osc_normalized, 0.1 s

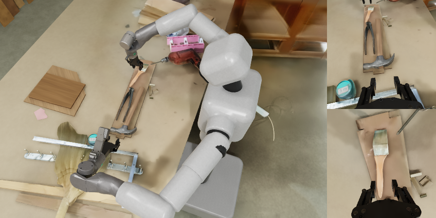R 539 -247 101, -1 -20 -98, -100 7 0, 35. L 441 249 158, 7 -84 -53, -100 -7 -2, 39. Camera 46 644 1210, 19 -51 -84, -94 -34 0

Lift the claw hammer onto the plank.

[0.004, -0.006, 0.008, 0.003, -0.003, -0.005, 0.00, 0.000, 0.000, 0.000, 0.000, 0.000, 0.000, -0.10]
